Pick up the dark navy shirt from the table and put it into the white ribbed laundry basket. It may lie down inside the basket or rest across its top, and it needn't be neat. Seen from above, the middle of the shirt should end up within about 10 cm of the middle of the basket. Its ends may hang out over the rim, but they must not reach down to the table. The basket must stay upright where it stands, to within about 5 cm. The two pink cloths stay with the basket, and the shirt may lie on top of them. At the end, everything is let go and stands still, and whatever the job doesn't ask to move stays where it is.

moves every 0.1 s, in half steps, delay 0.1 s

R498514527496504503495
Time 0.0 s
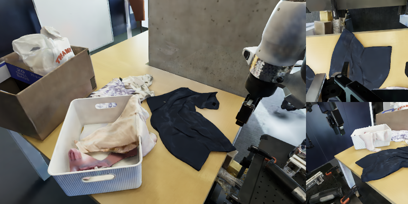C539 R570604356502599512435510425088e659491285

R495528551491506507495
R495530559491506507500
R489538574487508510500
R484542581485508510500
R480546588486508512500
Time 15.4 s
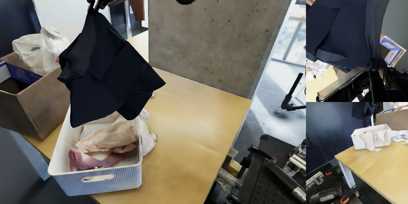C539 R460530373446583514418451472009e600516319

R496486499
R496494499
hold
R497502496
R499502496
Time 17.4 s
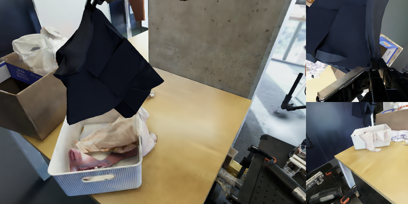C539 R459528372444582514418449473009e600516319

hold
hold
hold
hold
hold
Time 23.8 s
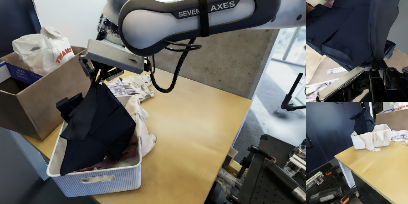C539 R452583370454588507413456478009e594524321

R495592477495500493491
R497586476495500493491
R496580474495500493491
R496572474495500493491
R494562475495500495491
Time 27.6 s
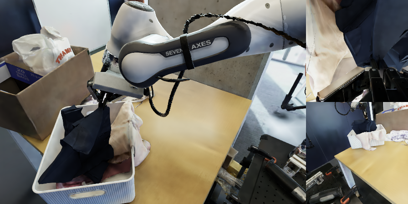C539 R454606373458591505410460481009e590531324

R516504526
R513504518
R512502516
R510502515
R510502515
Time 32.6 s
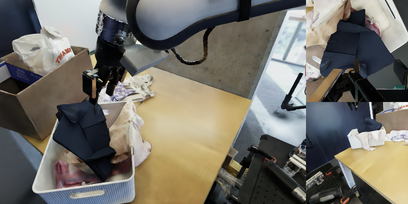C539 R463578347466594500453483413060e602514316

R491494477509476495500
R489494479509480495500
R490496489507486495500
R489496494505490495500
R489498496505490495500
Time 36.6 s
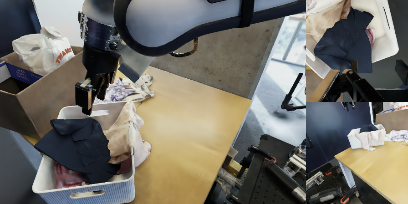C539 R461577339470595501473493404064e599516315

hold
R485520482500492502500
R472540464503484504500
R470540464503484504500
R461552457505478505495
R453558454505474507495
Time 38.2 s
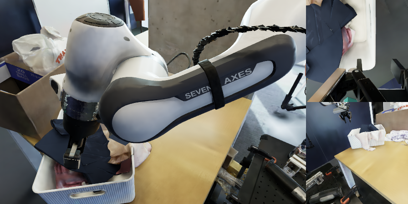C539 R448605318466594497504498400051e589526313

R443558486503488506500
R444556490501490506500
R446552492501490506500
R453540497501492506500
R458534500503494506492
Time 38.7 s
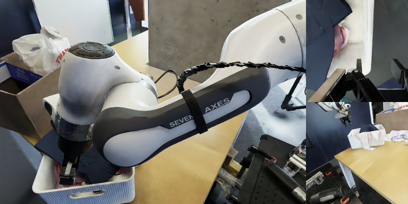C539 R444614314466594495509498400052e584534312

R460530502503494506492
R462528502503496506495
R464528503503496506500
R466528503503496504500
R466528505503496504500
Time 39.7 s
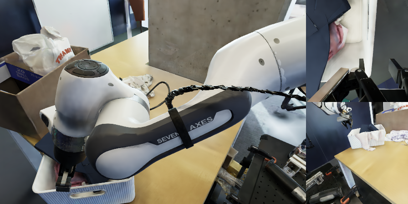C539 R440621313465593494511498401044e580541312

R479510505
R479510505
R480508505
R484502504
R488496504
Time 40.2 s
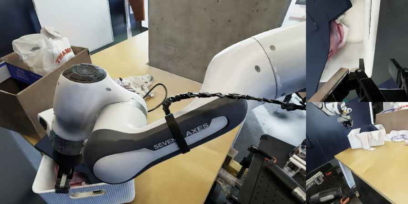C539 R438623313464593495512500401044e579544311

R494492503
R498494502
R502496502
R504500499
R506502499
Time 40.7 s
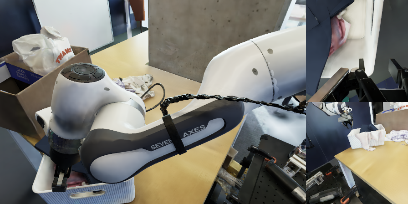C539 R436622314463593496512500401044e579545310

R506502499
R506502499
R506502499
R506500499
R504500499
R504500499
hold
R498514498
R490530497
R483544496
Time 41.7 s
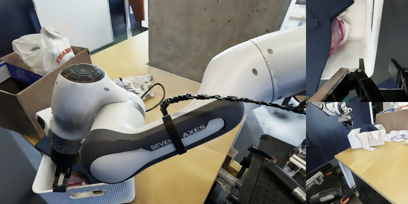C539 R437623314464593496512500401044e578546310

R475554496
R469552496
R467548497
R467538499499500504495
R470532500499500504495
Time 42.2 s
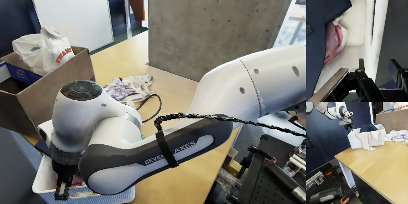C539 R435632313465594495512500401044e576553309

R474518502499500504460
R480508501499500504461
R484502500500500502464
R488498500500500502473
R490498499500500502482
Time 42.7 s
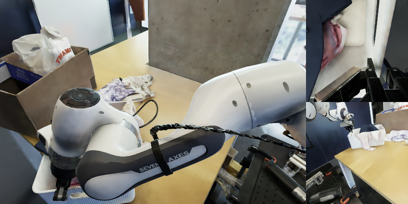C539 R433636313464593495512499401014e575560308

R490498499500500502491
R490498501500500502491
R492498501500500502491
R494498501
R496498501
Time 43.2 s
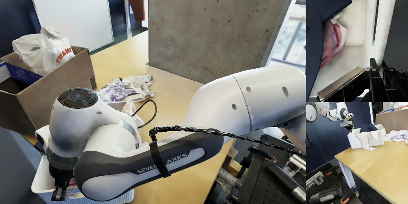C539 R432636313464593495512499401009e574562307

hold
hold
R503498508
R506498513
R509498521
R512498529
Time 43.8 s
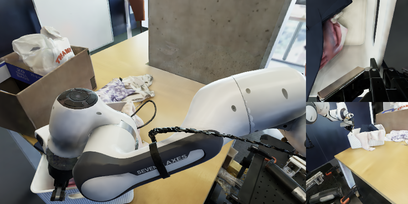C539 R431636313464593495512500401009e574563307

R518498538
R520500542
R521500533
R524500529
R528500524
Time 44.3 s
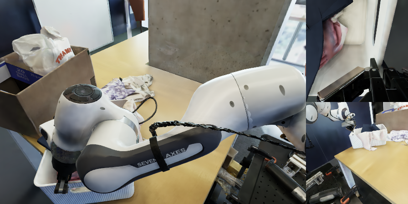C539 R431636317463593495512500401009e574562309

R527500522
R527500518
R529500518
R529500520
R529500518
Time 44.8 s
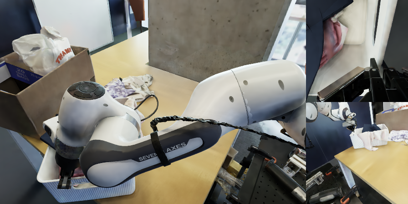C539 R432636320462593496513501401009e575561311

R526500514
R526500510
R523500507
R523500505
R523500503
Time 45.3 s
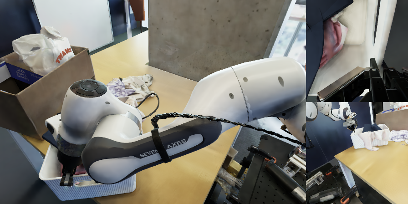C539 R433636322462593496513501401009e575559312

R522500501
R521504491
R519512479497498494491
R517522475497496494491
R510524474
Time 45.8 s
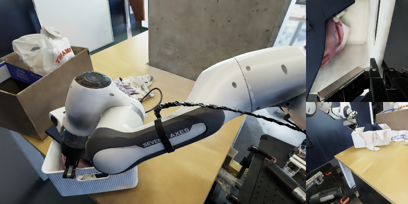C539 R435633325462592496512500401009e577555314

R505520479
R500510486
R497502492
R495500497
R496500499
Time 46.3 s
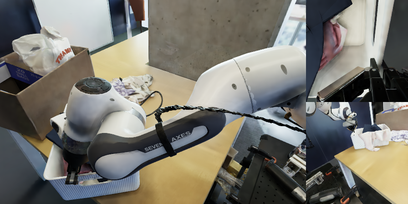C539 R436636323464593495513499401009e577554314

R496500501
R496500501
R496500501
R496500501
R496500501
R496500501
R496500501
R496500501
R496500501500500502531
R496500501500500502531
R496500501500500502530
R503510506502500498521
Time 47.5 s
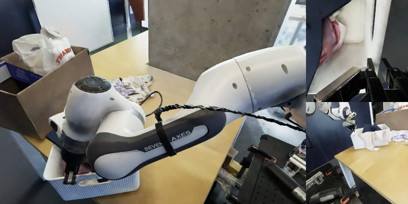C539 R435634322463593494513499401023e577554314

R505516507502500498513
R507516507
R505514507
R505508505
R503504504
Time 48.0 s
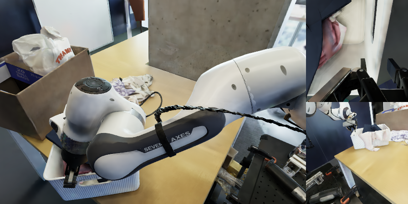C539 R436635322463593494513499401040e577555314

hold
hold
hold
hold
R510474501500500500512
R518452501500500500512
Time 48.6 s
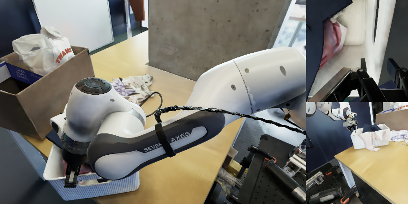C539 R436636323463593494513499401041e577554314

R535418503500500500516
R551392505500502498508
R570370512497506496514
R585360516497510494507
R601362528495518491513
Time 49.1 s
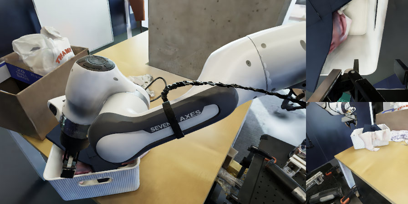C539 R437620325460592495512500401063e581543315

R612368536494524487507
R615380542492530485513
R614388546492532485508
R605404541492532485513
R594416537492530487507
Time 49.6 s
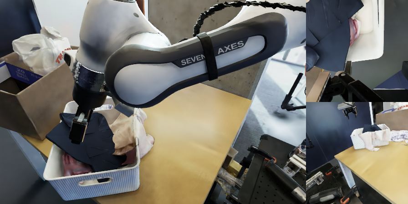C539 R450595335463593498498497400082e592524317

R572450520494522489505
R551478505497514490500
R535498493497508492500
R527506488497504494500
R523504489499504494500
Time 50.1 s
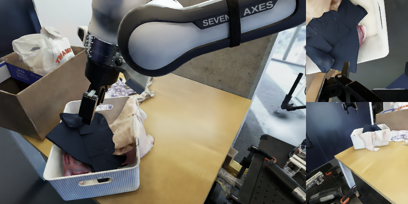C539 R458586340466594499488495401088e598517317

R521500491499504496500
R519496493
R515496494
R510496499
R504498499
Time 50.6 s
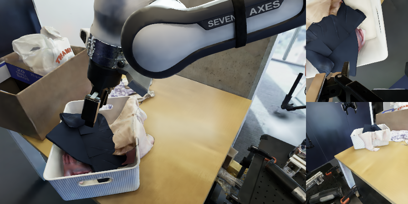C539 R460586339467594500486495401088e599516316

R500500502
hold
R496502501
R496502499
R496502499
R496502499
R496502499
R496500499
R496502499
R496502501
R496502501
R496502503
R496502503
R496502503
R496500503
R496500503
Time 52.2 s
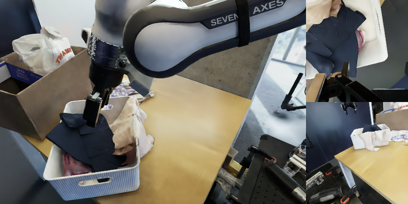C539 R461586339468595500486495401088e600515316

R496498503
R496498503
R496498501
R496498501
R496498501
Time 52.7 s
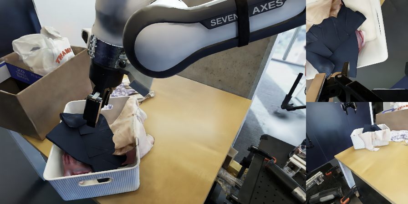C539 R461586339468595499486495401088e600515316

R496498501
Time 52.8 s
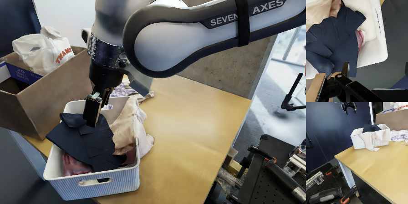C539 R461586339468595499486495401088e600515316

done
